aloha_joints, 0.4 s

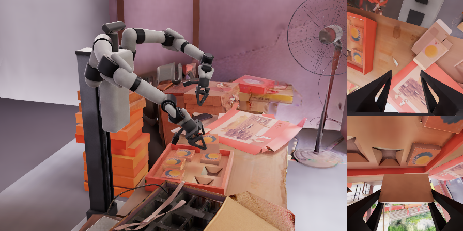R joints -73 50 -87 -83 -82 -18 -2, 526 -209 153, 56 28 -78, -28 95 14, 80. L joints -70 60 -71 -90 -12 -51 -59, 396 180 200, -10 -28 -95, -34 91 -24, 60. Camera 906 -1661 824, -32 88 -34, 94 34 0
[-1.223, 1.042, -1.246, -1.574, -0.217, -0.890, -1.036, 0.67, -1.267, 0.875, -1.520, -1.441, -1.435, -0.323, -0.041, 0.88]

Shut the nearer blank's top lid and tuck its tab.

[-1.188, 1.065, -1.216, -1.568, -0.333, -0.960, -0.956, 0.67, -1.230, 0.825, -1.490, -1.358, -1.410, -0.349, -0.087, 0.85]
